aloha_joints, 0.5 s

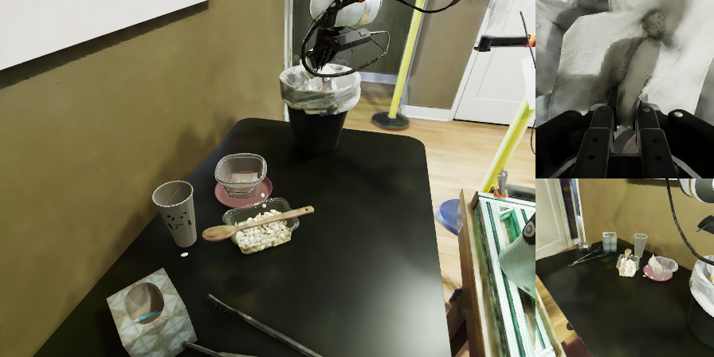R joints -18 32 -23 -92 16 142 -16, 611 -472 298, 27 -22 -94, -54 -84 4, 15. Camera 356 563 654, 32 -73 -61, -93 -38 -4
[-0.317, 0.560, -0.401, -1.613, 0.284, 2.481, -0.273, 0.17]

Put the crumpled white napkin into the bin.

[-0.314, 0.551, -0.404, -1.628, 0.283, 2.487, -0.273, 0.49]
